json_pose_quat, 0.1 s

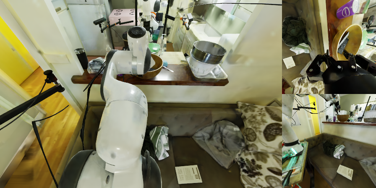R 748 318 506, 43 20 -88, 79 39 47, 61. Camera 225 -2 967, 56 35 -75, 53 -85 0
{"arm": {"position": [0.748, 0.318, 0.506], "rotation": [0.133, 0.514, 0.822, 0.204], "gripper": 0.061}}

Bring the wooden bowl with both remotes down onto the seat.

{"arm": {"position": [0.760, 0.321, 0.506], "rotation": [0.133, 0.533, 0.811, 0.200]}}
